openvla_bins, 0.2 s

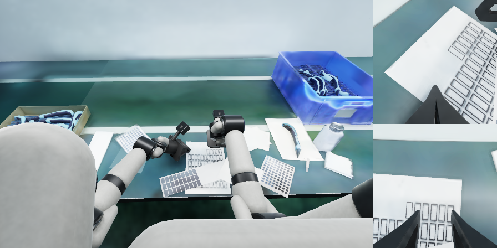R 126 76 770, -3 29 96, 100 -3 5, 35. L 9 113 791, 69 23 69, 57 43 -70, 0. Base. Camera 652, -1 -72 -70

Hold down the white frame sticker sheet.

126 132 129 127 133 125 80 128 129 129 128 128 128 0 128 128 128
